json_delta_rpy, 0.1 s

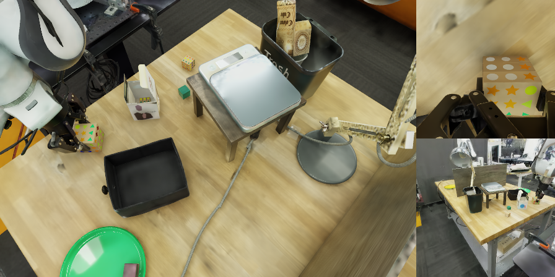R 425 -291 33, 15 14 -98, -68 73 0, 57. Camera 852 -312 618, -30 34 -89, 75 66 0

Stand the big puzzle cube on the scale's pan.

{"arm": {"position": {"x": -0.4, "y": 0.6, "z": 10.4}, "grip": 0.19}}
